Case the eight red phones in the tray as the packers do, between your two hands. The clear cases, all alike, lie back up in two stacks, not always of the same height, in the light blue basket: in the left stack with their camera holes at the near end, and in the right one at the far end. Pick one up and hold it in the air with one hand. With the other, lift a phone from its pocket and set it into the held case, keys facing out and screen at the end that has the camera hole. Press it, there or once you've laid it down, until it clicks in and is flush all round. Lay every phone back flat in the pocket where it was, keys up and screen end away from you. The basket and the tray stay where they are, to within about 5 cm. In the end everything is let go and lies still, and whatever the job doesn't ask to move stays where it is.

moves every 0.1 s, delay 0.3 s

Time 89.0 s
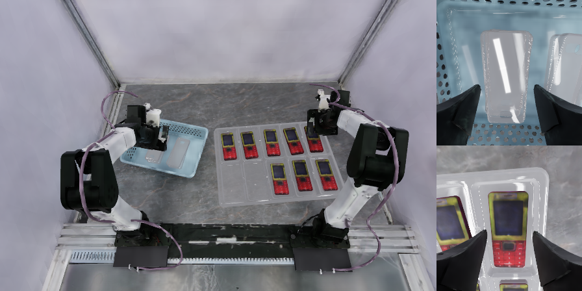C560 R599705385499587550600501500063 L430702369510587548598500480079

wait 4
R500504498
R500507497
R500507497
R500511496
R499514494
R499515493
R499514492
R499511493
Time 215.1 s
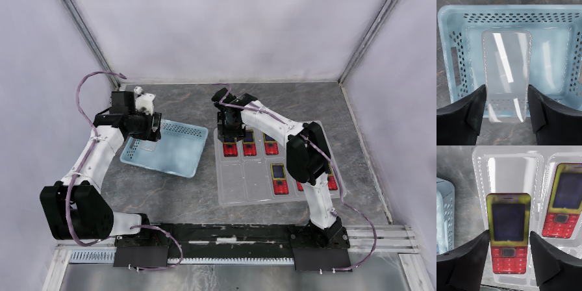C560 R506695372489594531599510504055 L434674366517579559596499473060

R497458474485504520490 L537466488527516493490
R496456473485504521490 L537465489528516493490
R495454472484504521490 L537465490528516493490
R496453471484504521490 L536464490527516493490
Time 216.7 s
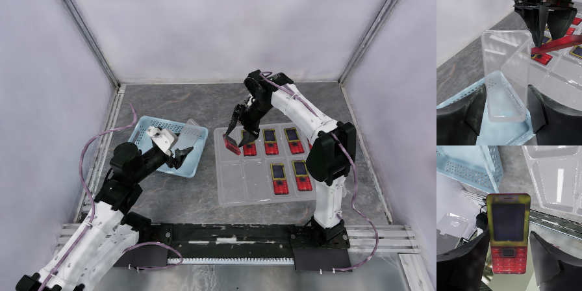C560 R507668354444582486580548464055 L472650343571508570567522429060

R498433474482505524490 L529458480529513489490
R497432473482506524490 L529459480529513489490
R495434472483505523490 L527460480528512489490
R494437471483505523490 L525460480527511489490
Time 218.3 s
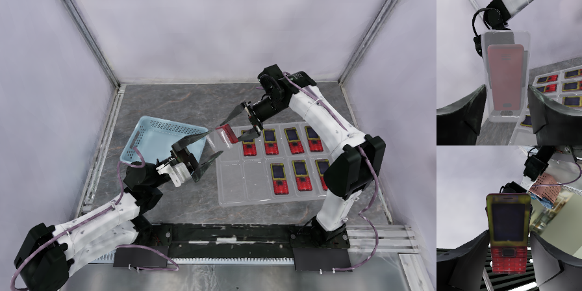C560 R502638342417549476551553432055 L496630329588462529547556432060

R498479484498497509490 L499494497
R500479485498497509490 L498496500
R500481485498496509490 L498497501
R500481485498496509490 L498498502
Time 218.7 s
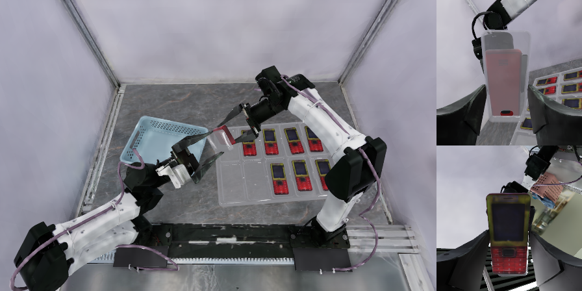C560 R500638341416549476550553431055 L496629328588460527547556432060

R500482486499496508490 L499500502
R500485489499497507490
R500491493498498505490
R500497498498499503490
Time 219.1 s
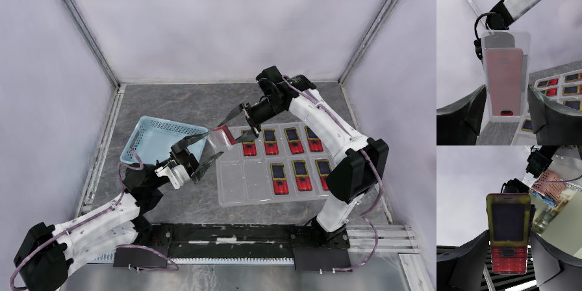C560 R500636340415546475549554432055 L496628328587459528548556432060

R499501501
R499502502
R499503502
R500503502
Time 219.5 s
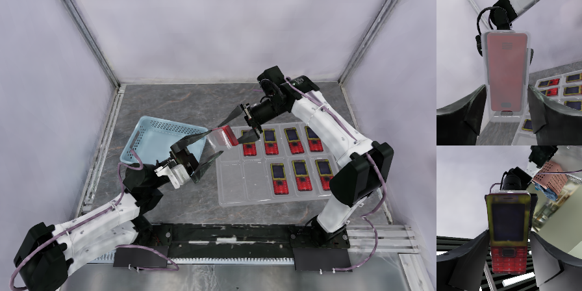C560 R500632337413541473548556432055 L496628328587459528549556433060

R500503502
R500503502
R500503502
R500503502
R500503502
R498503499499500498490
R496504497498499498490
R495504495498498498490
R494504494499498498490
R492504494498497498490
R490504494497497499490
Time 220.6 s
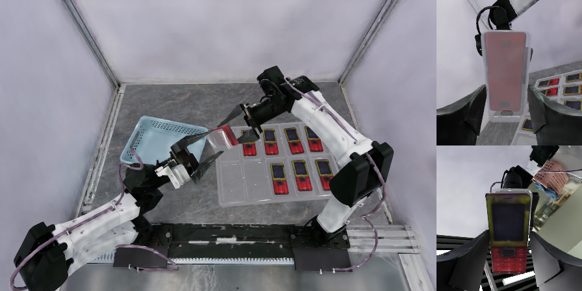C560 R500632336413541472548556432055 L496629328587459528549556433060

R487503493497497500490 L504500502
R485502491498498501490 L507500505
R483501489 L510498507
R481501486 L512496507
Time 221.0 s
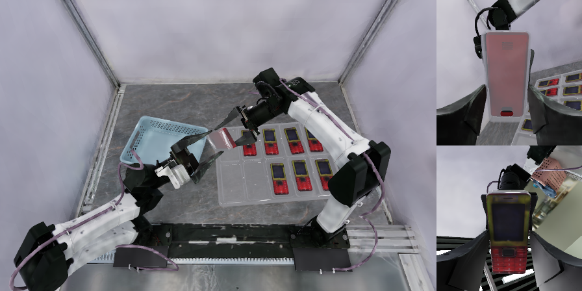C560 R498633335414541469550555433055 L496629328587459528548556433060

R482500485 L511495504
R481500484502497499490 L510495503
R481502484502496498490 L509496503
R484502485502496497490 L508498500499503502490
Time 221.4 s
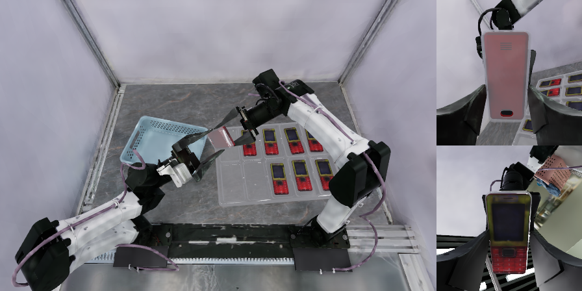C560 R497633335413539470548554430055 L496629330586458529550556434060

R487503486502496497490 L506498498499503502490
R489503488502496497490 L504498497499503502490
R492502489502496497490 L502498496499503502490
R494502491502496497490 L500499495499502502490
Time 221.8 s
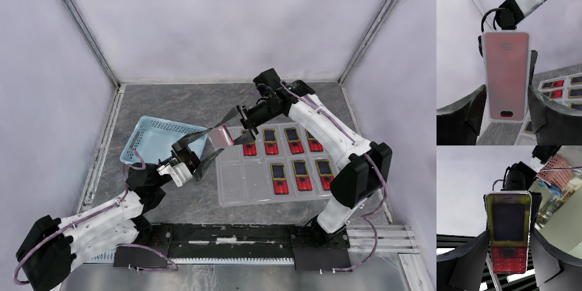C560 R497632336412538471547554430055 L496628330585456530551555435060

R495503492502496497490 L501501496498502503490
R495504494502497497490 L501502498498502503490
R496505496501498496490 L503504499498502503490
R496505497501499497490 L503503500498501503490
R496505497501499497490 L503503500498501502490
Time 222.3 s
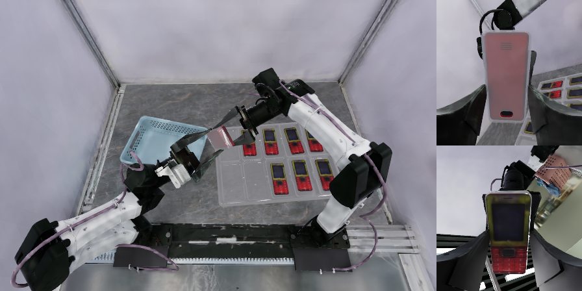C560 R497632335413539470548554431055 L496628329585457528550556434060

R496505497501499497490 L503503501498501502490
R496505497501499497490 L503503501498501502490
R496504498501499497490 L503503501
R497504498501499497490 L502502501
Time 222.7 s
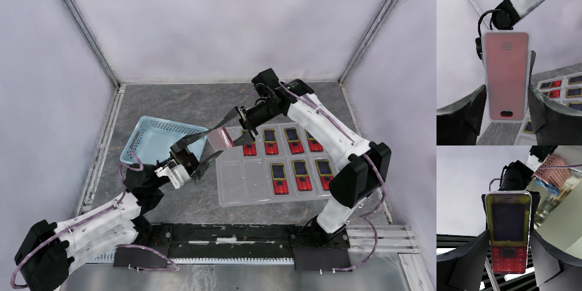C560 R497632334413539469549555432055 L496628328586457528550556434060

R497504498 L502501501
R498504498
R498504498
R498503498 L502499501
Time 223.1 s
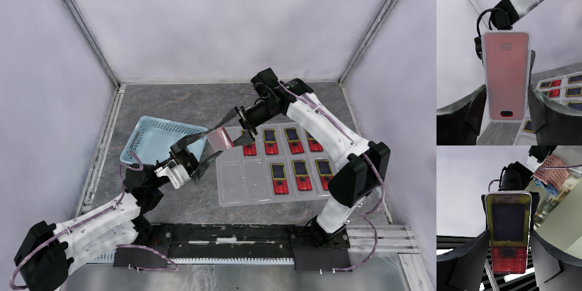C560 R496632334414540469549554432055 L496628328586457529550556434060

R498503498 L501498501
R498503498 L501498500
R498503498 L501498500
R498502498 L501498500
R498502498 L501498500
R498502498 L501498500
R498502498 L501498500
R498502498 L501498500
R498502498 L501498500500501500522
R498502498 L501498500500501500522
R498501498 L501497500501501500519
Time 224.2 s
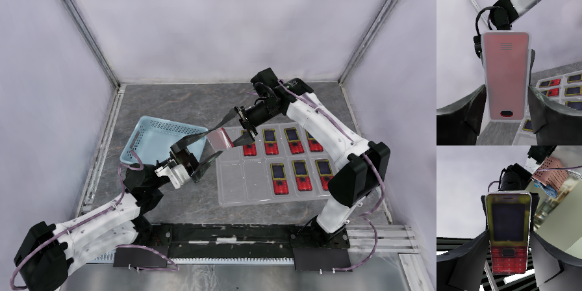C560 R496632334414541469550554432055 L496628329586458529549556433060

R503497504 L499492499
R506495509501503502490 L497489499503500497500
R505495507501503502490 L496488498503499496500
R505495506501502502490 L496489498503499497500
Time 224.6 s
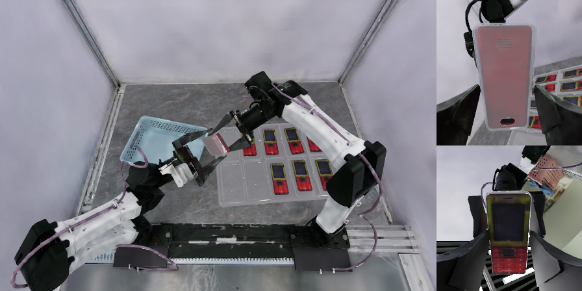C560 R494634331416543466554552434055 L497632329588462529546555431080

R512498510502500501490 L490491494502499497500
R519501515503499500490 L483493490
R520515521508497496490 L478499491497497500500
R516531521512496491490 L476511497490494503500
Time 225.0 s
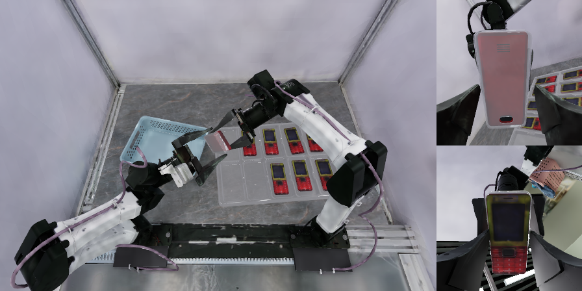C560 R495634333415543468552552433055 L497630329588461528547556432080

R509533511510495490490 L485525505486495506500
R504538508513494487490 L488535514480493509500
R502540509517493485490 L489540522476490510500
R501533508515494487490 L490536520478491509500
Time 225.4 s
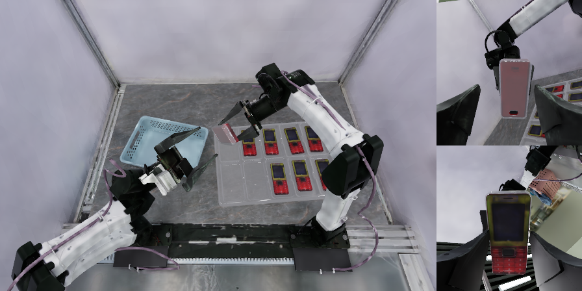C560 R501637342416548473553556436055 L489620323584453526552557436080

R498539509516494486490 L487528519479490507500
R496543510518493484490 L485523520479489506500
R496536509516494487490 L488523519482490505500
R496540513517494486490 L485522518481489505500
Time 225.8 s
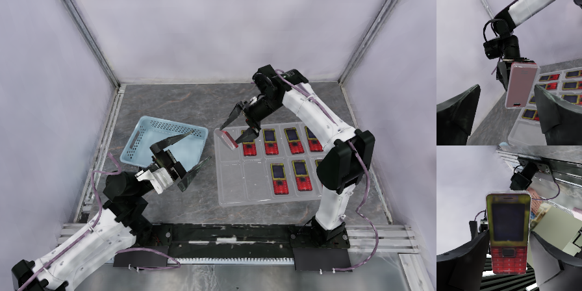C560 R502647345424560476562557446055 L485626325585461537553551432080

R497543518520494484490 L484524519480488506500
R499548523522493482490 L480522520478486506500
R499551525524492480490 L478521520477485506500
R500549527525492479490 L478524520476485506500
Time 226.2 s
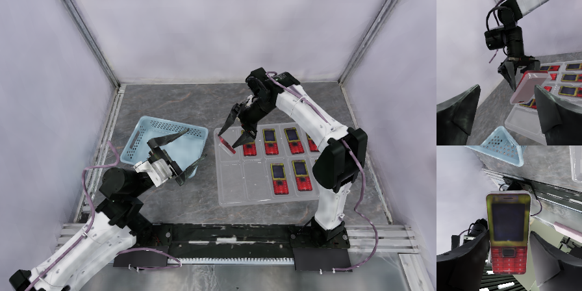C560 R501656347433572482571555456055 L482628328583470548556544430080

R501546530526492479490 L477527520475485506500
R502542532526492479490 L477529519475486506500
R503540534526492479490 L478530519475486507500
R504536536527492479490 L479530518475486507500
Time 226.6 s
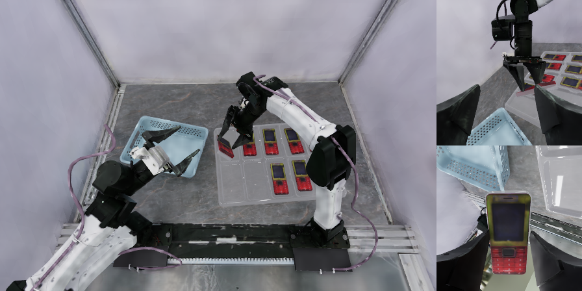C560 R501670353447585493582549471055 L476629332577481561564535431080

R504532537527492479490 L479529517475487507500
R504527537528492478490 L478528516476486506500
R504525538527493478490 L477527515476486506500
R504523538527493477490 L478526513477487505500
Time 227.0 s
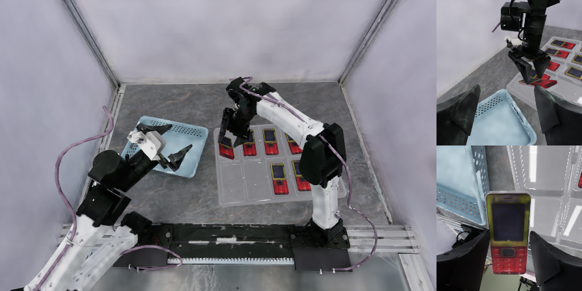C560 R503681360464593508592537486055 L470631337569496572571525434080

R505521538527494478490 L479525512478488505500
R505520536525495479490 L480524511480489505500
R505520533523496481490 L482522509482490504500
R505525526518497484490 L484519507484491504500
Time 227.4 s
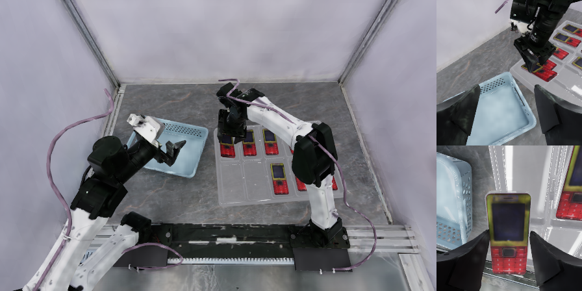C560 R503689368480595524598521500055 L464635342559513580578516440080

R506530520514498487490 L486517505486492503500
R506526513510499490490 L489514503490494503500
R504523509508499493490 L491512502492495502500
R502520508507499495490 L491511502493495502500
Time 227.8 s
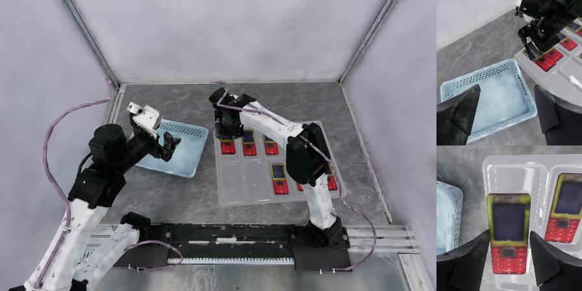C560 R504694375491591540600507506055 L459638345551527581583510445080

R501515507506500495490 L493509502494496501500
R501515505505500495490 L494507503495496501500
R501515505505500495490 L495507502496497501500
R501516504505500495490 L496507502497497501500
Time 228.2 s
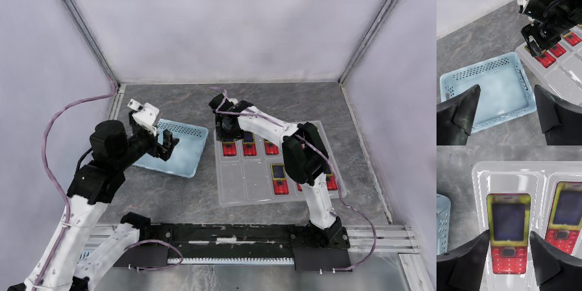C560 R505701376493590542600504507055 L458639345548533581584508447080

R502517503504500495490 L496506502498498501500
R502518502504500495490 L496506502498498501500
R502516502504500495490 L497506501498498501500
R503514502504500495490 L498505501
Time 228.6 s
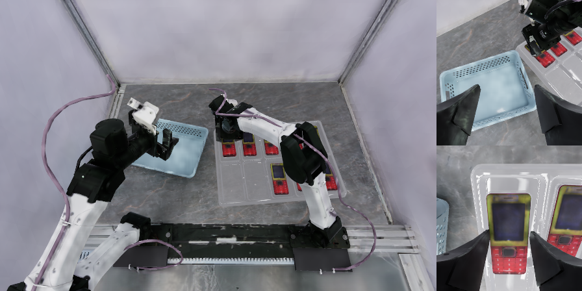C560 R505703377493590543600504507055 L457640345547534581585508448080

R502512502504500495490 L499504500
R502511502504500495490 L500503500
R503511501504500495490
R503511501504500495514
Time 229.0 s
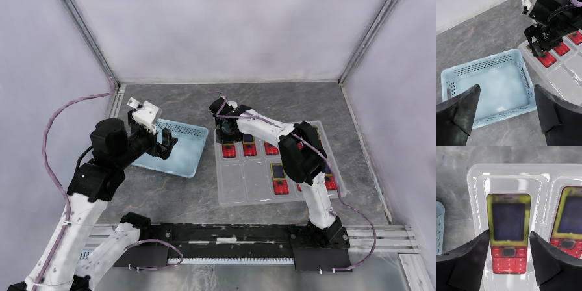C560 R505705377493590543600504507055 L456641346545535582586508449080

R503510501503500495508
R503508501504500495506
R503508501503500495500
R503508501503500495500
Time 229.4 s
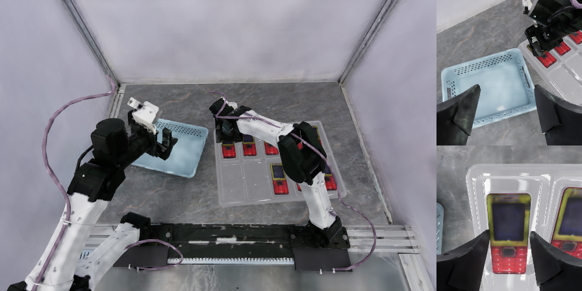C560 R505706377493590544600504507060 L456641346545536582586508449080

R503507500503500495500
R503507500502500496500
R504505500501500497500
R503502501
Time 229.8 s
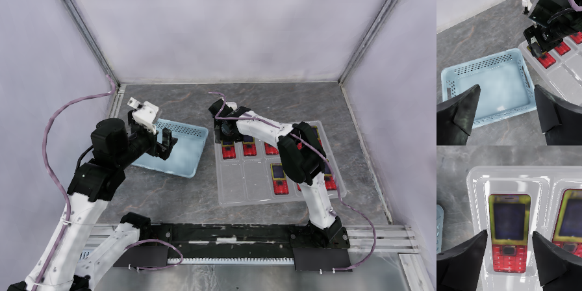C560 R504707378494589545600503507063 L456641346545536582586508449080

R502500501
R502500501
hold
hold
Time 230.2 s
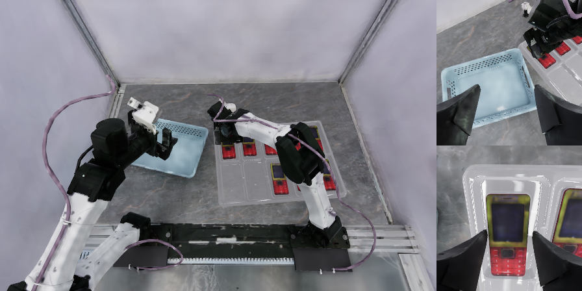C560 R505708377496588546600500508063 L456641346545536582586508449080

hold
hold
hold
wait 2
R501493499
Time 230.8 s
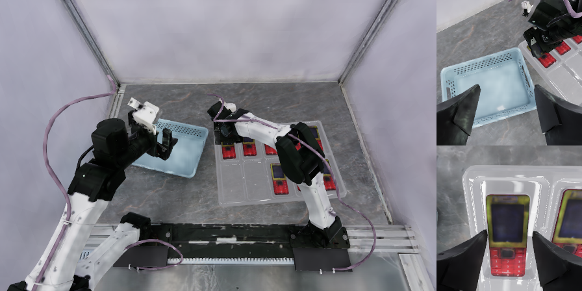C560 R505708378497588547600500508063 L456641346545536582586508449080

R501484498
R500480488502502500500
R500477479503504501500
R500479469503503501465
R499481462502501502465
R495486471502501504473
R492490480502500505473
R491495490502501505473
